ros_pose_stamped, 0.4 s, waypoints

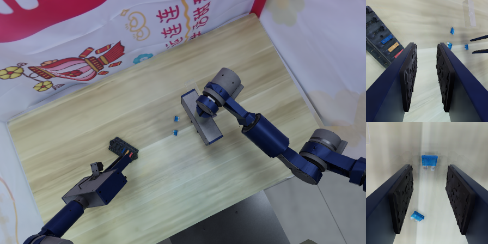R 456 -52 44, 0 0 -100, -100 -8 0, 31. L 445 205 121, 35 -60 -71, -16 -79 59, 18. Camera 372 51 868, 14 -8 -99, -43 -90 1
right_pose: {position: {x: 0.4561, y: -0.0523, z: 0.0439}, orientation: {x: -0.736, y: 0.677, z: -0.003, w: 0.001}}
right_gripper: {position: 0.0308}
left_pose: {position: {x: 0.4452, y: 0.2049, z: 0.1211}, orientation: {x: 0.926, y: -0.019, z: 0.197, w: 0.322}}
left_gripper: {position: 0.0176}

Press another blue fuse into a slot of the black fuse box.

right_pose: {position: {x: 0.4568, y: -0.0501, z: 0.0122}, orientation: {x: -0.725, y: 0.689, z: -0.004, w: 0.003}}
right_gripper: {position: 0.0310}
left_pose: {position: {x: 0.4441, y: 0.2032, z: 0.1205}, orientation: {x: 0.925, y: -0.020, z: 0.197, w: 0.324}}
